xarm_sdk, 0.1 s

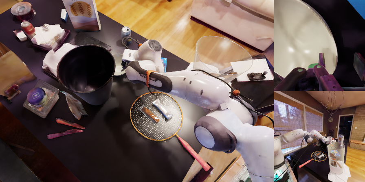R 861 -76 62, 39 25 -89, -92 10 -38, 45. Camera 373 244 959, 35 -30 -89, -65 -76 0
arm.set_servo_cartesian([861.4, -75.8, 61.6, -156.9, 15.4, -90.0])
arm.set_gripper_position(431)

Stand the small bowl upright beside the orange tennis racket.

arm.set_servo_cartesian([871.7, -78.1, 48.5, -156.7, 15.1, -90.4])
arm.set_gripper_position(426)
